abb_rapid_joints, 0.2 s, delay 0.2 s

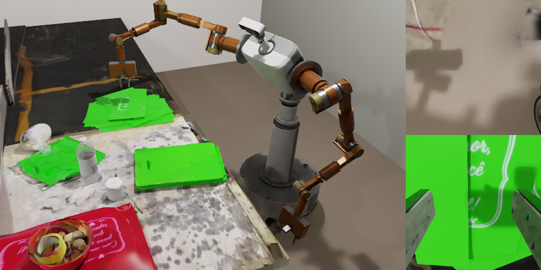R joints 68 14 -38 -67 102 81 -57, 741 -711 150, 1 0 -100, 90 -44 0, 42. L joints 72 98 -93 -82 9 44 -17, 378 444 -369, 23 -3 -97, 1 -100 3, 84. Base. Camera 1444 1248 1129, -46 -69 -56, -84 55 0
T_ROB_R: MoveAbsJ [67.7,14.3,-38.1,-67.3,102.3,80.6,-57.4], vmax, fine, tool0;
T_ROB_R: g_MoveTo 41.8;
T_ROB_L: MoveAbsJ [72.2,98.3,-92.8,-81.7,9.1,44.1,-17.4], vmax, fine, tool0;
T_ROB_L: g_MoveTo 83.9;
Set_base [0.0,0.0,0.0];

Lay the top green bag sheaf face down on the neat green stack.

T_ROB_R: MoveAbsJ [67.4,13.6,-37.9,-64.6,102.3,81.0,-60.7], vmax, fine, tool0;
T_ROB_R: g_MoveTo 41.5;
T_ROB_L: g_MoveTo 82.7;
Set_base [-0.1,19.7,0.0];
